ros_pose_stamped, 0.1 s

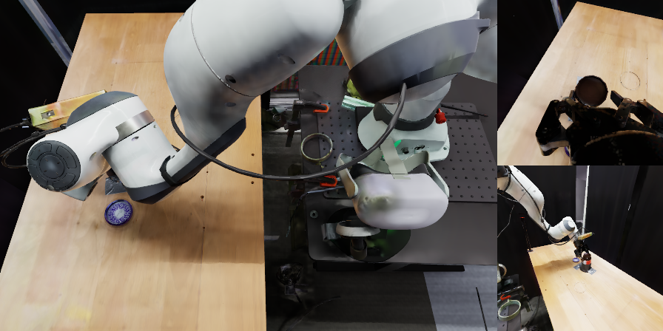R 662 110 99, 23 -57 -79, -93 -38 0, 88. Camera 315 471 743, 4 -45 -89, -100 -7 -1
pose: {position: {x: 0.6620, y: 0.1097, z: 0.0992}, orientation: {x: 0.785, y: -0.527, z: 0.270, w: 0.182}}
gripper: {position: 0.0876}

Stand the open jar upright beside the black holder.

pose: {position: {x: 0.6680, y: 0.1099, z: 0.0895}, orientation: {x: 0.785, y: -0.528, z: 0.267, w: 0.183}}
